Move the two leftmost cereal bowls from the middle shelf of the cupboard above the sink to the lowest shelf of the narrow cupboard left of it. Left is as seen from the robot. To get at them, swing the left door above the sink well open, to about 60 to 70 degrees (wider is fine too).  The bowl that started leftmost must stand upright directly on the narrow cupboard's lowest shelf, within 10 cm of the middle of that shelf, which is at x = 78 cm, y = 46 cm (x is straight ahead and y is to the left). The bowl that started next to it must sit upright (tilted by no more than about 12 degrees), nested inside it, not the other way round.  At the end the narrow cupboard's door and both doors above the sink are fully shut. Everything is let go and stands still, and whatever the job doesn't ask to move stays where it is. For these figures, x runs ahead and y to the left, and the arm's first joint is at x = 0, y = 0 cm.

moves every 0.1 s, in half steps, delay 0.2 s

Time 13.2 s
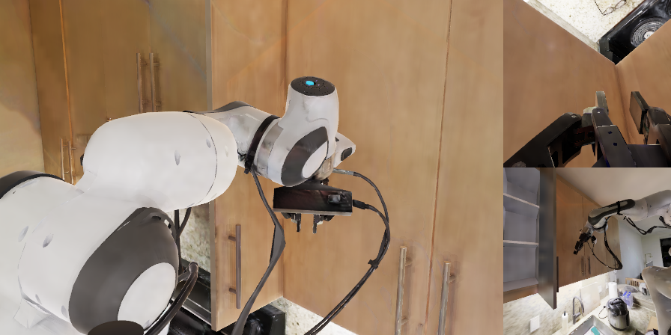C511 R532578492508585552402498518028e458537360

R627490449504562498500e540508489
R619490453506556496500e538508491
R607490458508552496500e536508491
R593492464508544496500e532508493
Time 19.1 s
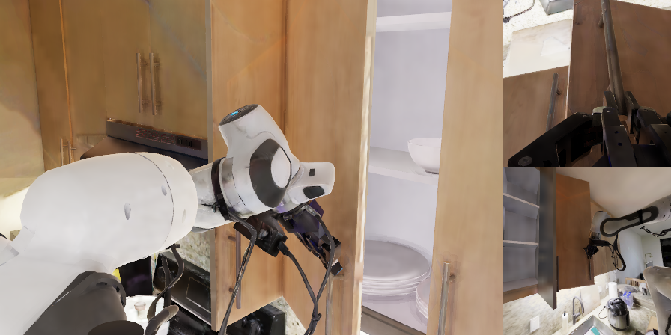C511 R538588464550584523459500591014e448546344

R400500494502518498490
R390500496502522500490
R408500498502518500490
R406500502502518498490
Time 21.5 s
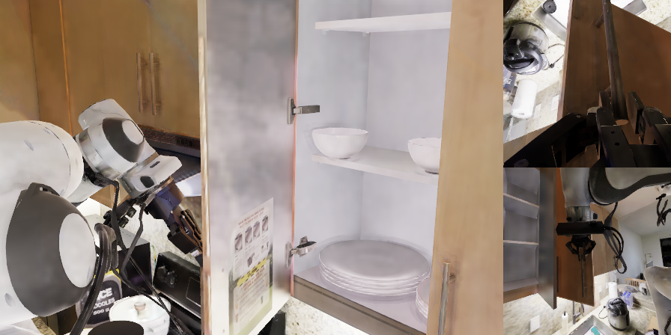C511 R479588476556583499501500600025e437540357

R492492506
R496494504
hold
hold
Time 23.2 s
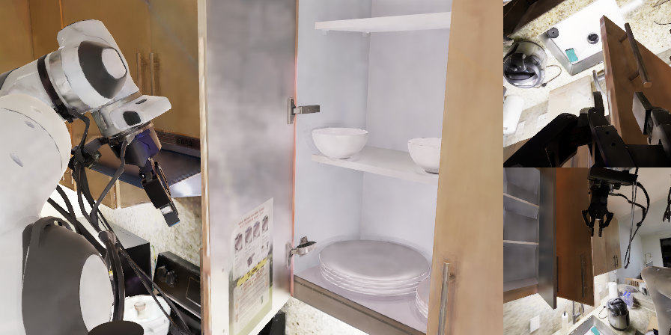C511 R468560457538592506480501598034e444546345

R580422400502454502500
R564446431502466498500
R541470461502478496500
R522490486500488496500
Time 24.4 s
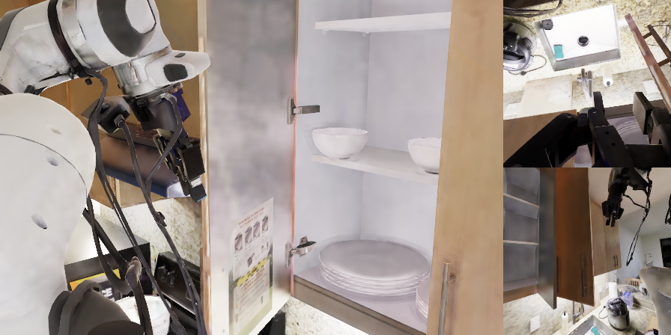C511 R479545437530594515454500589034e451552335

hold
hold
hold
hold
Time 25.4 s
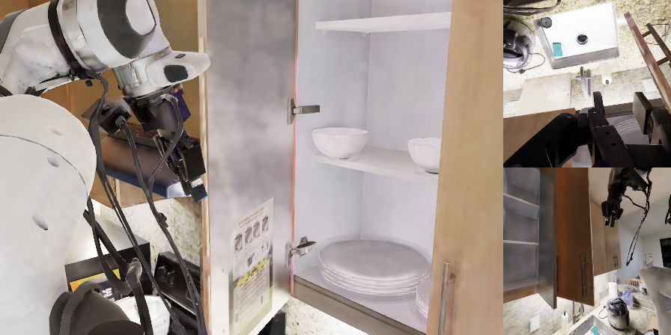C511 R480545438531594516453500588034e452553335

R605444534518484486500e568500500
R641426547522478480500e594500506
R667412558523474475500e612498513
R686406572525472471500e625500523
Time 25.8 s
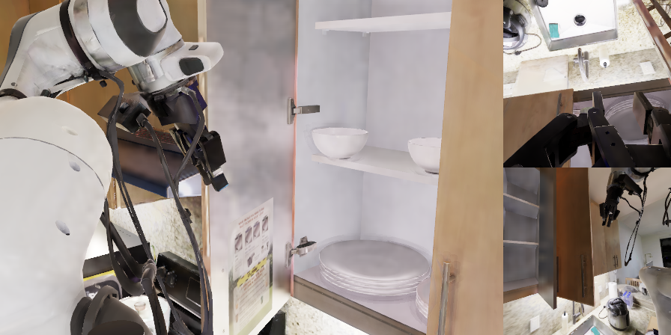C511 R490540441538590523450498587034e457553335

R694406582523472467500e631500535
R696410590519472466500e629502545
R688420596513472464500e623502555
R674430598509476462500e613502561
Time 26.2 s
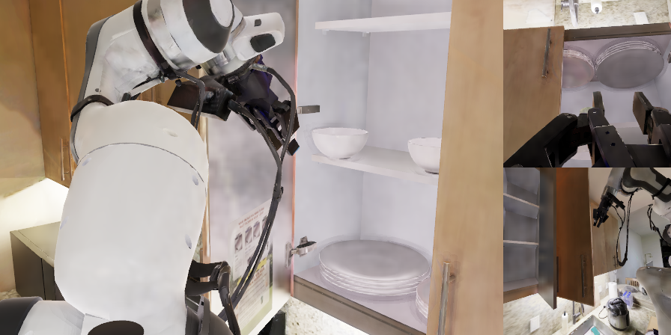C511 R519527452549578540439497579034e474554337

R654440595505478464500e597502562
R628452585501482466500e581502560
R600460568499486472500e561500551
R569470544500492482500e539498539
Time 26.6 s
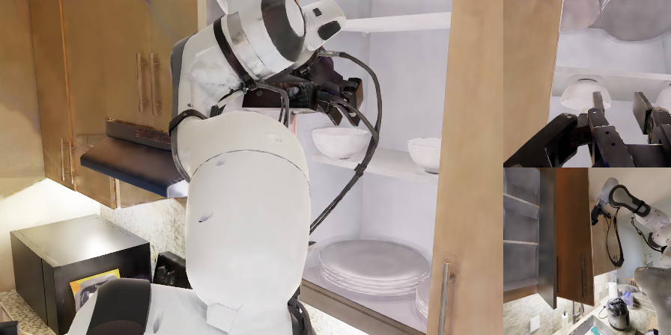C511 R545518467558564551430507571034e490555344

R540476521500496490500e519496524
R524480503
R516482496
R514484494
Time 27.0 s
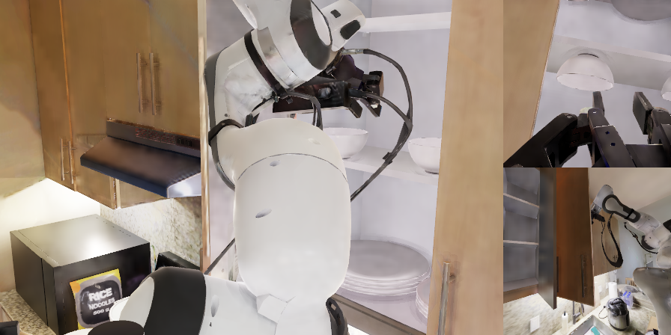C511 R554516475561558554428514568034e498556349

R514486494
R512488496
R510494500
R506498502
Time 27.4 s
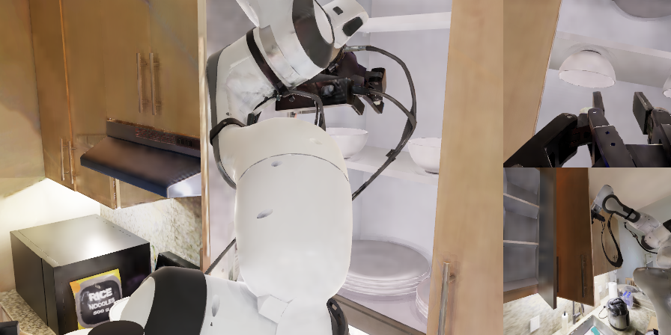C511 R555514474562557555427514567034e498556349

R502502504
R500502504
hold
hold
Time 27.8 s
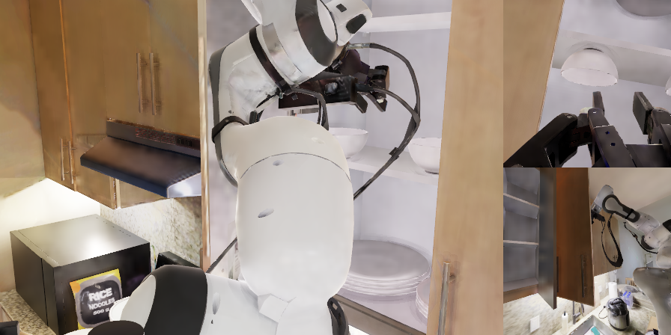C511 R556514474562557554428514567034e498556349

hold
hold
hold
hold
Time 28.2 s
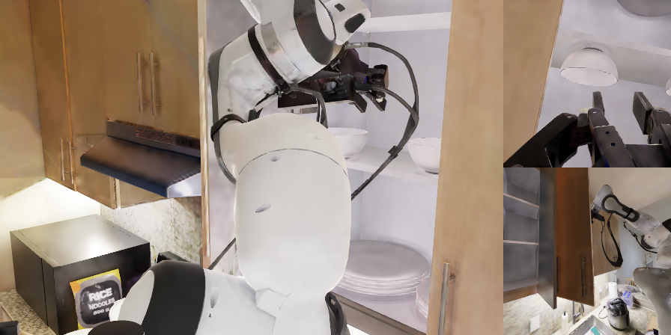C511 R556514474562557554428515568034e498555350

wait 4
R502502502500502502500e504500504
R516508508502508508500e510498514
R538518517506518514500e523496529
R561528533512532520500e535494551
R581536546514544522500e544492571
R589540556519554524500e548488589
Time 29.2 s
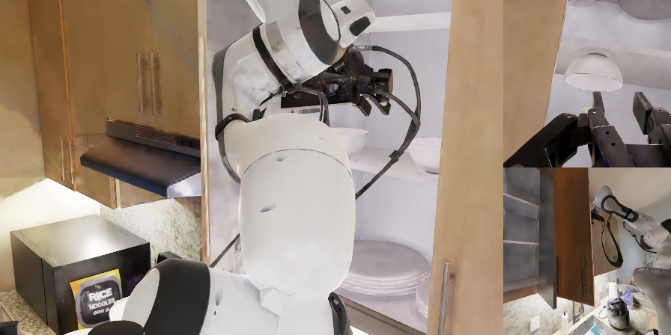C511 R559516474562559551431511571034e499555352

R593542560521562524500e546486603
R593540560522570521500e541484613
R589534554524574517500e531482617
R581528550524576513500e521482618
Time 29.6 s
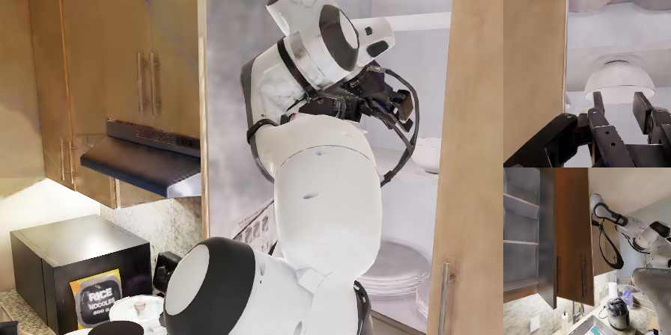C511 R573524481566564539451497587034e506555363

R571518542524574507500e511482612
R559510533524570501500e502482604
R547500525522562498500e496484588
R534494515520552496500e494486572
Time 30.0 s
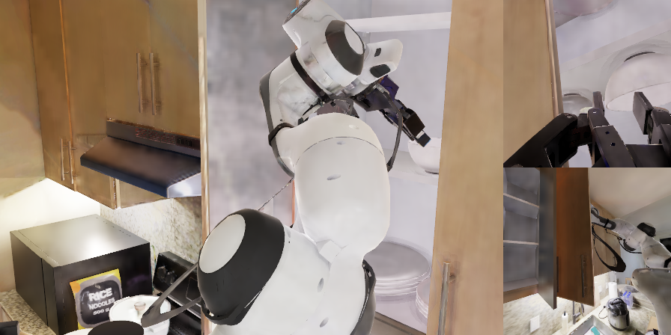C511 R585531489572566522485484598034e511554378

R524490509514538496500e491488552
R516490504508524496500e491490532
R510490500504514498500
R508492498504508498500
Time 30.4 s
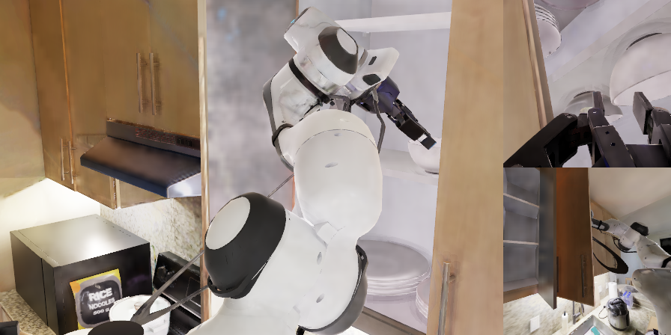C511 R589532492576564510508476597034e511553387

R506494500502506498500
R504496502
R502498504
R502498504
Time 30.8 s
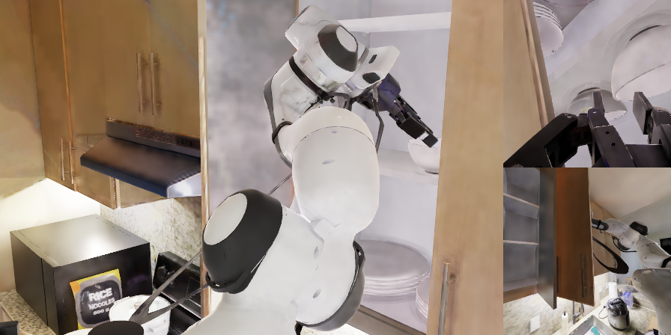C511 R590531491577564508511475596034e511552389

hold
hold
hold
hold
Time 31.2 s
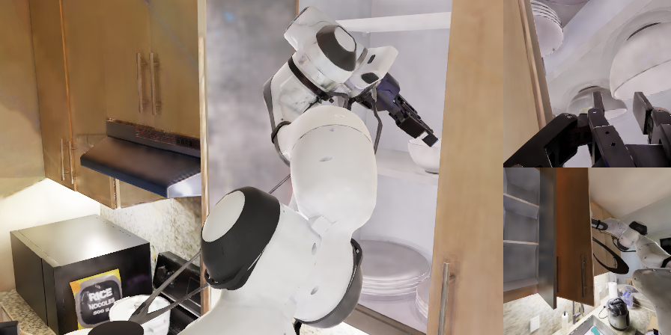C511 R591531492577563507512474596034e510552390

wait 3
R520522504
R542540505
R550548507
R552548513
R540540517504494500500
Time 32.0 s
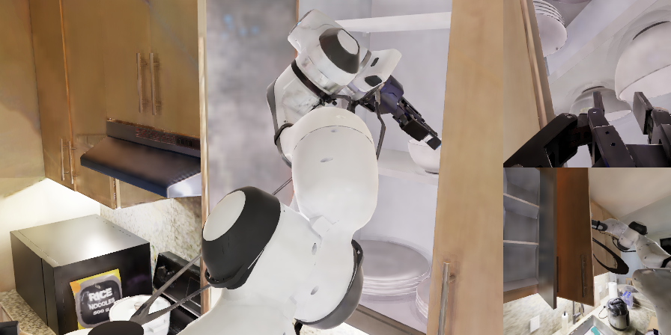C511 R594533490577563504514476596034e511552390

R532532519506492500500
R518522520506492500500
R508514518506492500500
R502510516504492500500
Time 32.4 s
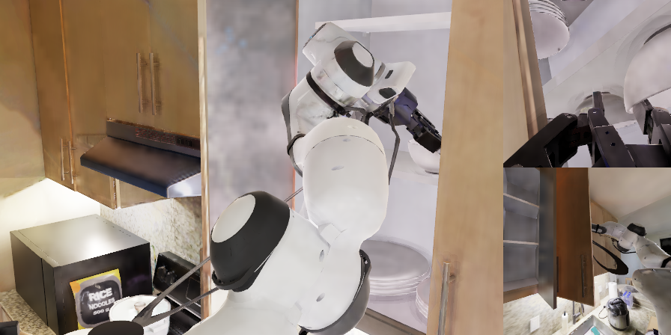C511 R600538490577563503515476596034e513554390

R500508516504492500500
R500508516504492500466
R502508516504494498466
R502508512504494500469
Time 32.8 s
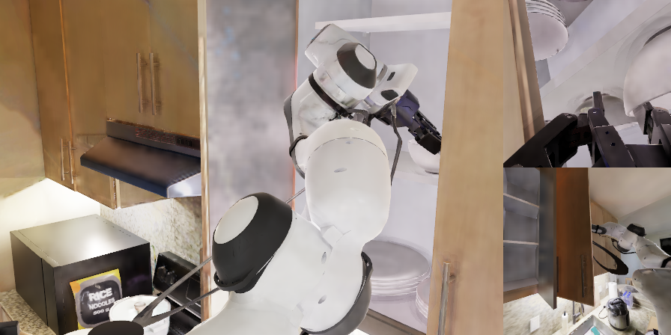C511 R600539491577563504515476596032e513555390

R500508508502496500479
R500508502502498500489
R498506500502498500495
R496506500500498502495
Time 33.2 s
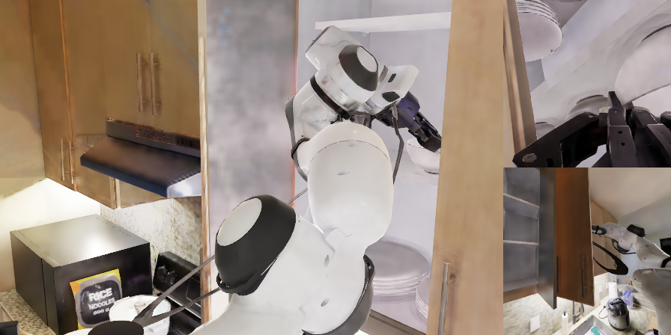C511 R601539492578563506513475596005e514555390

R496506500500498502495
R496506498
R496504498
R498504498
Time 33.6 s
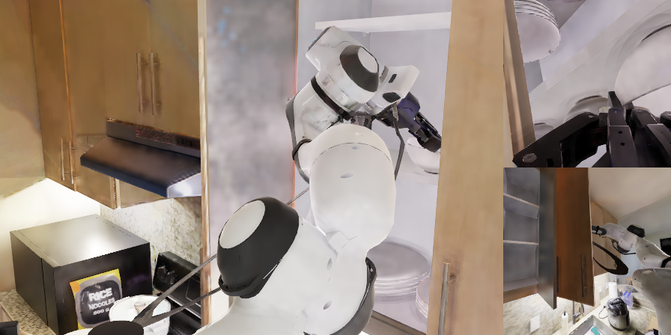C511 R601539493578563507512474596005e515556389

R498504498
R498492498
R498482498
R496462500
R494444500
R488416506
R484390508
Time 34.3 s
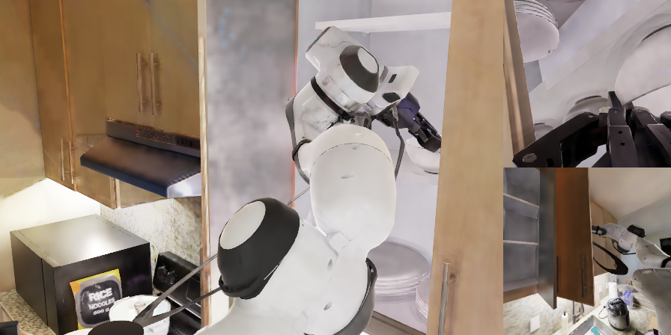C511 R601539493578563508511474596005e514556390

R468366517
R456350521500506498495
R464372511498508496495
R474398497498510496495
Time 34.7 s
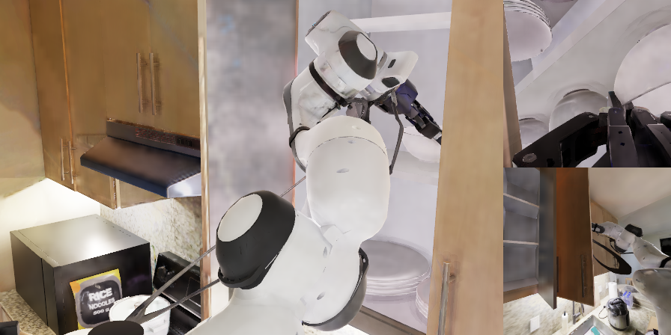C511 R599531497576564511509474596005e513555396

R490422478498510496495
R501438472500508496495
R503448472500508496495
R501452474500506496495
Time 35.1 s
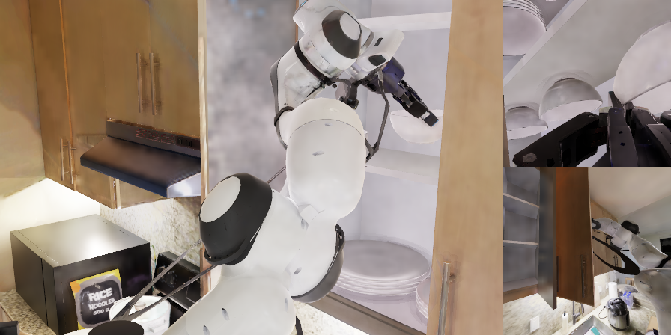C511 R595523501576564510509474596005e507551406

R498454478500506496495
R498462480502506498495
R502476482
R506492488
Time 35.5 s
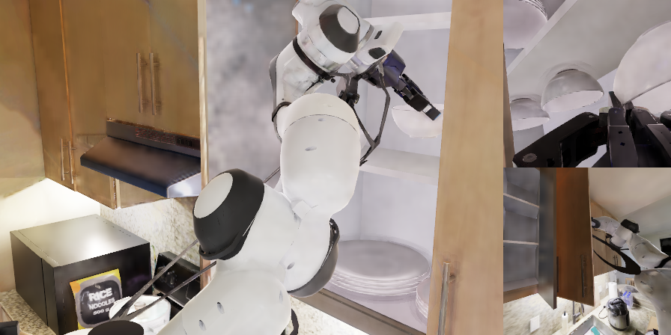C511 R594519499577563508510475596005e506550407

R508504494
R508512502
R504512506
R500510508
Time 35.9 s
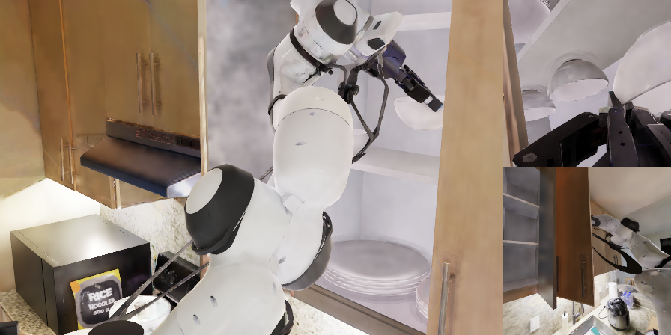C511 R595516497578562506513474596005e503549408

R498506508
R500506506
R500506506
R500504504
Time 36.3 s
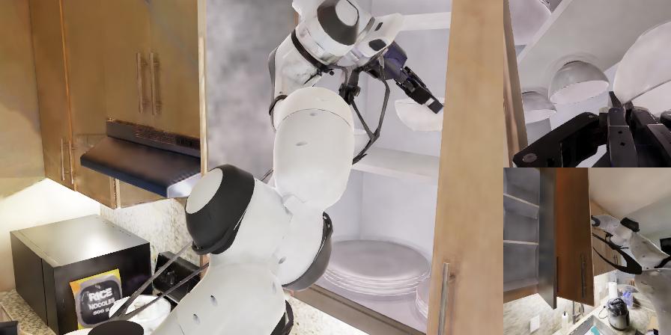C511 R595516497577563506513475596005e504549408

R500502504
hold
hold
hold
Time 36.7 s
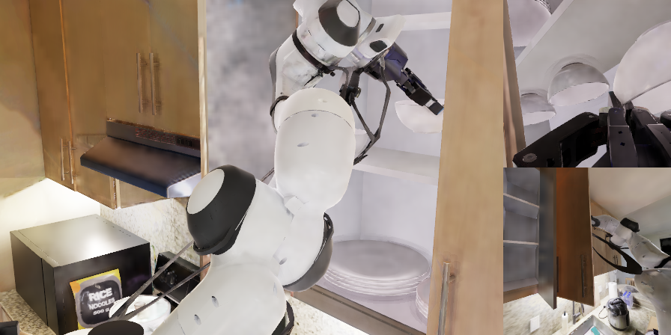C511 R595517497577563507513475596005e504549408

hold
hold
hold
hold
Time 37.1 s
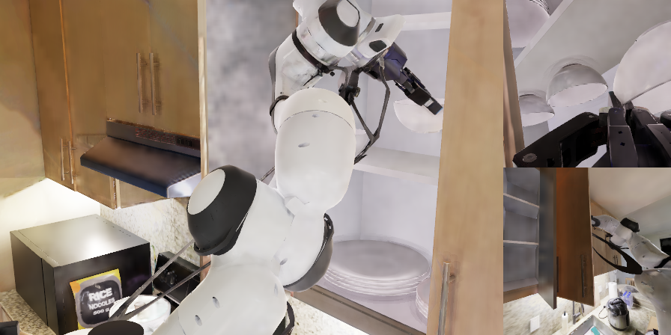C511 R595517498577564507512474596005e504549408

hold
R502498498
R502498498
R500498504500496498495e502500498
R494498522498486500495e502502504
R487500548494470504495e504506512
R476500577492452506495e503510524
R462504605490436510495e503514536
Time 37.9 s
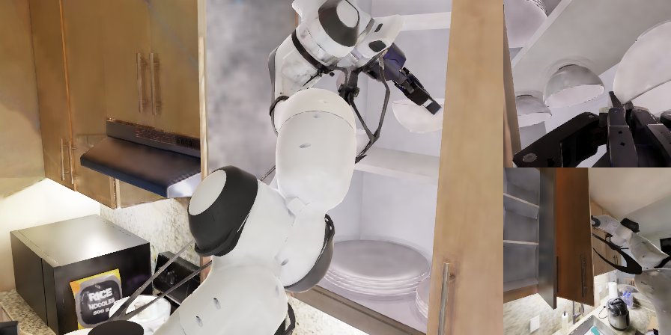C511 R594517499577563509509475596005e504549408

R451502623490424510495e501516548
R445498633492416510495e497520556
R439496635494414506495e495520560
R439494629498414504495e493520562
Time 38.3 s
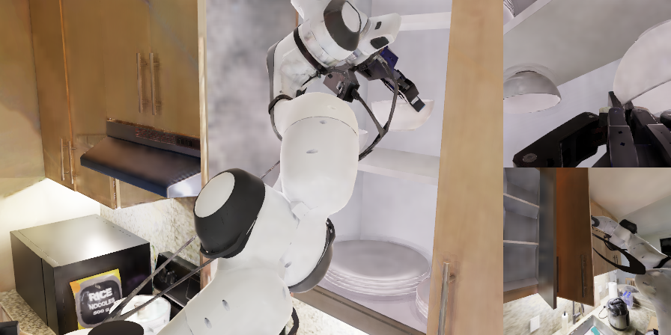C511 R589517513571565527480481596005e505551411

R441492619500420502495e491520560
R446492603502428500495e487518556
R454492585504442500495e485514550
R465492561504458500495e485508540
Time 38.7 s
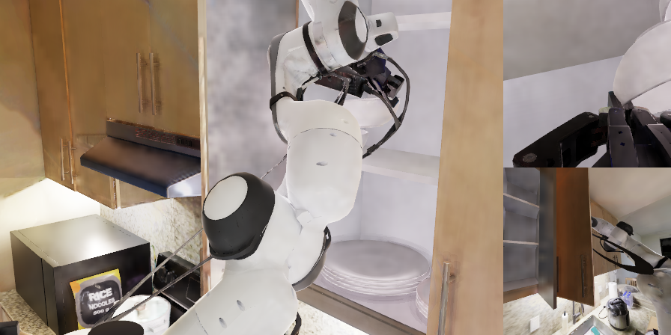C511 R580516531555566551444484581005e506554417

R477492539504472502495e485504530
R483492522502482504495
R486492514502488504495
R488494510502492504495
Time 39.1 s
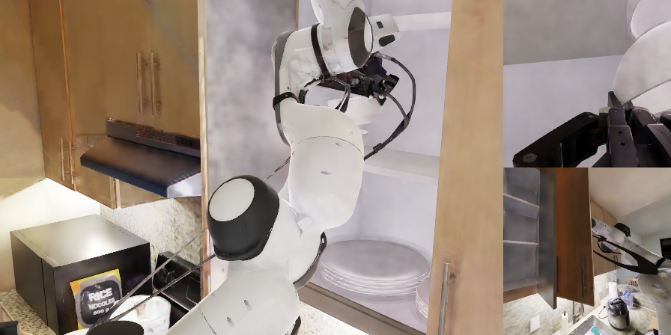C511 R576516539546565560430485570005e506556421

R488494508502494504495
R488494508502494504495
R490494508502494504495
R494494504
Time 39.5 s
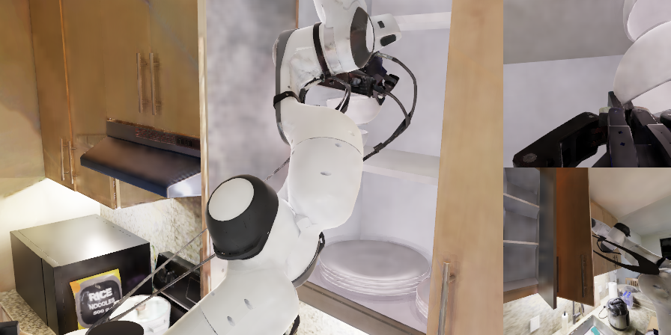C511 R576516540544565562428484568005e505556422

R498496500
R500496498
R502498496
R502498496
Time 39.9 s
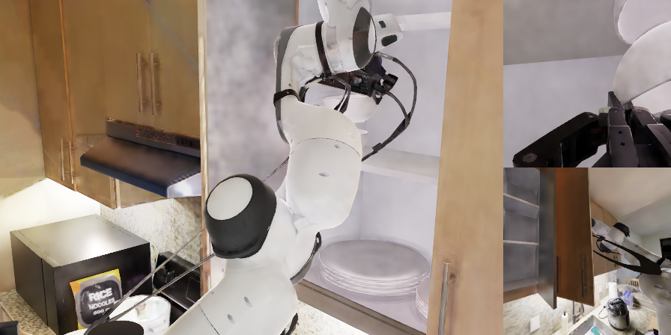C511 R575516541541565564427482565005e504556424

hold
hold
hold
hold
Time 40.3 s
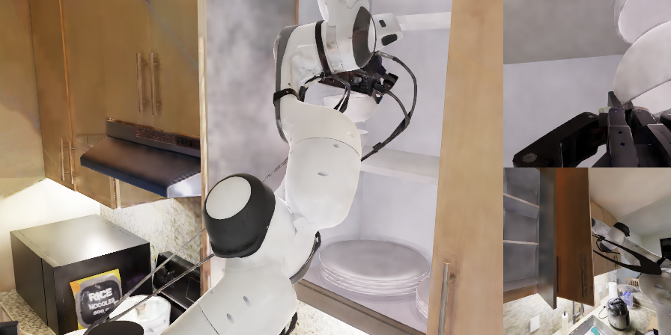C511 R575515541541565564427482566005e504556424

hold
hold
R498524496
R496546494
R494558494
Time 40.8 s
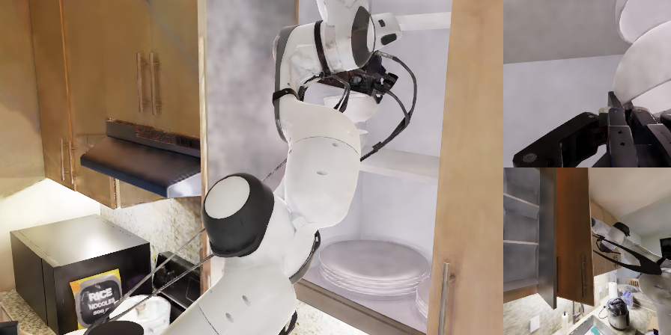C511 R575515541542565563427483566005e504556423

R492564500
R482556506
R474544509
R466536509
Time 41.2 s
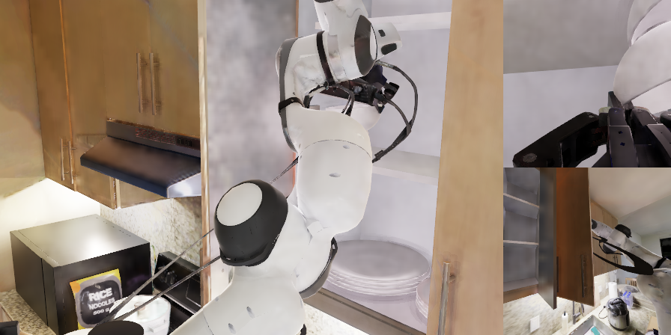C511 R576522540543566561428485567005e509557417

R466530507
R472520505
R478518502
R480518500506500502495
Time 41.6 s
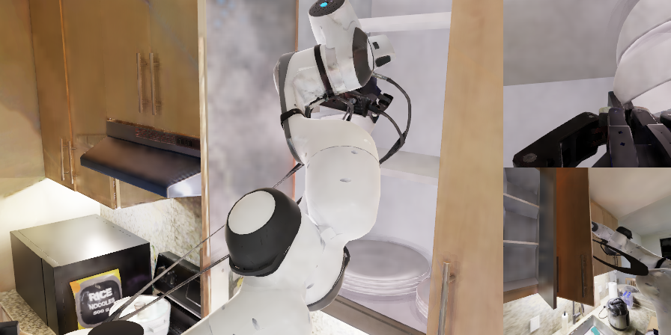C511 R573527542543566561427485567005e513559413

R482518498506500502495
R484518498506500502495
R486516498506500502495
R486516498508500502495
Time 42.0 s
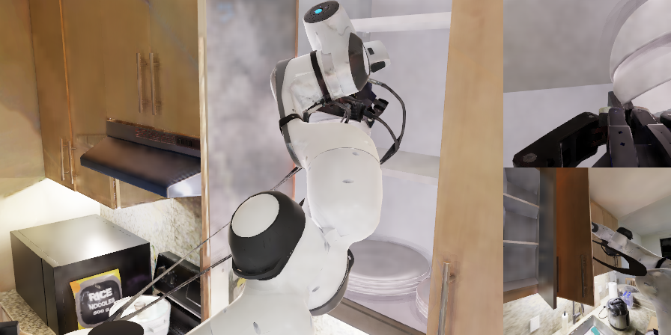C511 R571530543543567561427485567005e514560411

R488510498508500502495
R490504496508500500495
R490500494506498500495
R490498496506500502531
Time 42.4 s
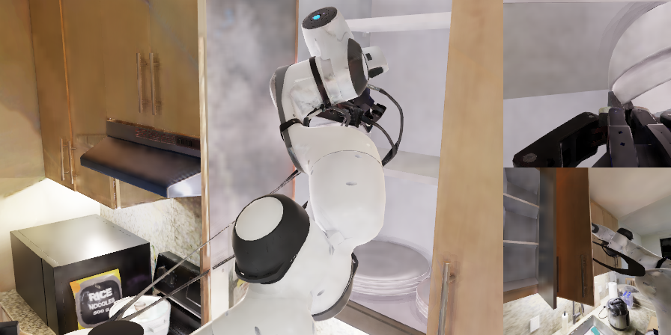C511 R570533543543567561427485567005e515561410

R490498496506500502531
R490500496506500502529
R494504496504500500520
R500506496502500500510
